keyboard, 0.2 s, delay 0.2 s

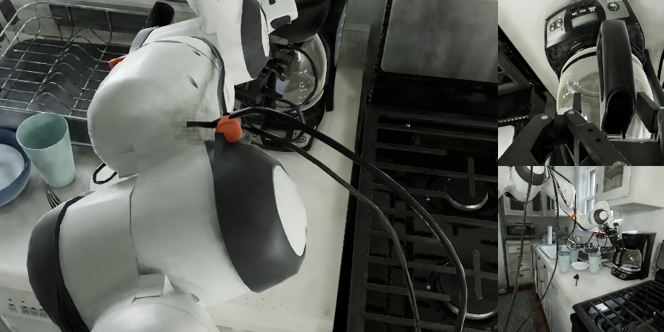R 21 726 819, 27 87 41, -86 3 51, 58. Camera 906, -1 77 64, 100 2 0

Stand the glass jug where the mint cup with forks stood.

> d1 f3 w1 x1
